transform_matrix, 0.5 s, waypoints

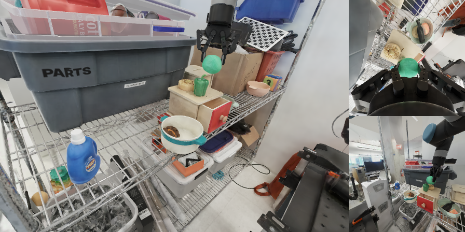R 705 -116 222, -17 21 -96, -80 -60 1, 49. Camera 358 372 345, 61 -60 -51, -66 -75 9
matrix: 0.577 -0.799 -0.166 0.705 -0.772 -0.601 0.209 -0.116 -0.267 0.008 -0.964 0.222; gripper: 0.049

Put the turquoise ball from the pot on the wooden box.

matrix: 0.349 -0.932 -0.102 0.715 -0.899 -0.363 0.244 -0.136 -0.264 0.007 -0.964 0.195; gripper: 0.008
